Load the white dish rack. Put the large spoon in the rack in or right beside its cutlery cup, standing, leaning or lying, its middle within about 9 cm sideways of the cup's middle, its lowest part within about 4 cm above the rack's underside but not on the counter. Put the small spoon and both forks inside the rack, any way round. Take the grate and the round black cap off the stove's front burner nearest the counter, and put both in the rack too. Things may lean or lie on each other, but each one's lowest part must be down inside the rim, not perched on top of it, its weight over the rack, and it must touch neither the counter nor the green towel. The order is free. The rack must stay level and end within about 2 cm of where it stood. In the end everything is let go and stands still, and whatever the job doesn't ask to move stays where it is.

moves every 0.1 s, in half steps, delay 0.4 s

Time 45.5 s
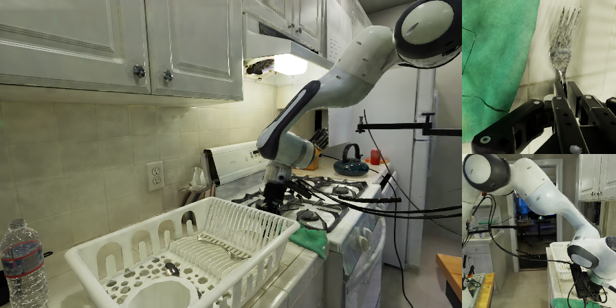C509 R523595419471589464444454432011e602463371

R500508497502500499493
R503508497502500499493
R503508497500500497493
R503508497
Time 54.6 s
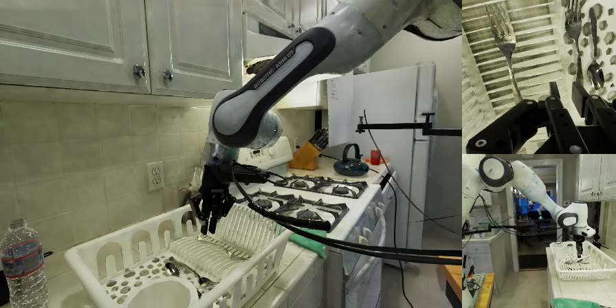C509 R484571385480598492421479442021e593455344

R564470564499530498540
R562472562499530498540
R564474564499532498540
R562478565500532500540
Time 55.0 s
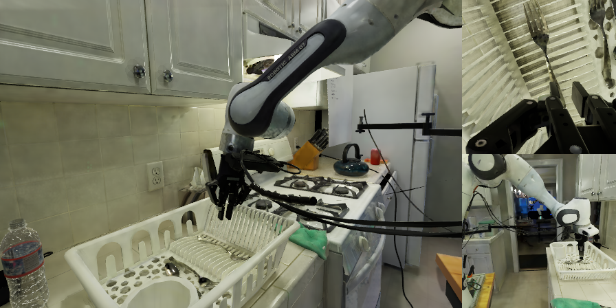C509 R494566395481598495413480454022e598450345

R562480565500530500537
R561486566500530500528
R562492568500530500519
R559496568500530500509
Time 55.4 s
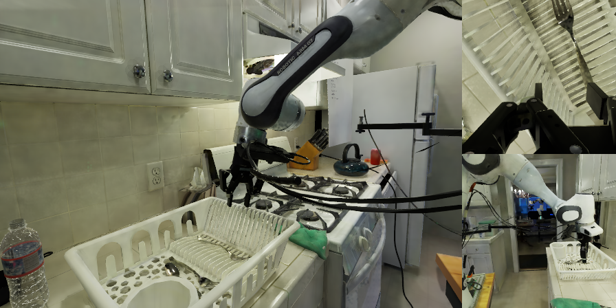C509 R504563405481598497407481467056e603447346

R561504569498530501500
R558508572498530501500
R555510572498530501500
R552512571498530501500
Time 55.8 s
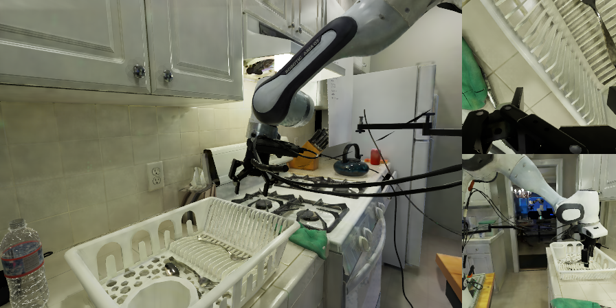C509 R514561415482598499404482480088e607445347

R550516573500532503500
R546518571500530503500
R547522575501532502500
R546526580501532502500
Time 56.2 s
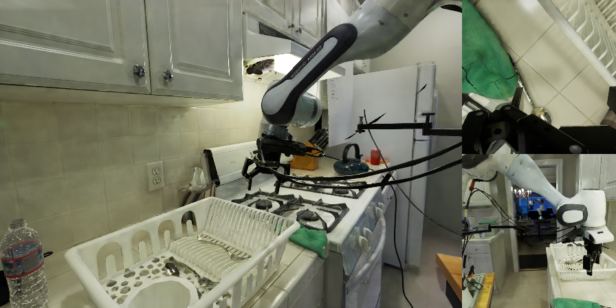C509 R524562426483599500402483494089e609444349

R543528582501532502500
R543532585503530503500
R541532589504530502500
R538532592504530502500
